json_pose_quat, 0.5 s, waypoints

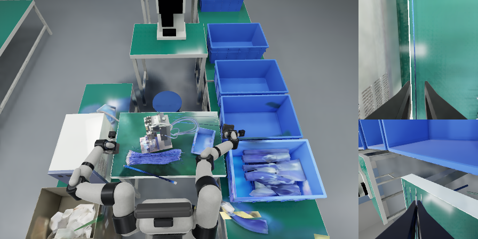R 599 -393 68, 79 -6 -60, -60 9 -80, 1. L 456 374 35, 29 4 -96, -3 -100 -5, 16. Camera -90 -46 1288, 53 -2 -85, -3 -100 0
{"right": {"position": [0.599, -0.393, 0.068], "rotation": [0.310, -0.593, 0.671, -0.319], "gripper": 0.001}, "left": {"position": [0.456, 0.374, 0.035], "rotation": [0.023, -0.989, 0.016, -0.144], "gripper": 0.016}}

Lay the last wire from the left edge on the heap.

{"right": {"gripper": 0.000}, "left": {"position": [0.465, 0.380, 0.031], "rotation": [0.019, -0.989, 0.002, -0.149], "gripper": 0.017}}
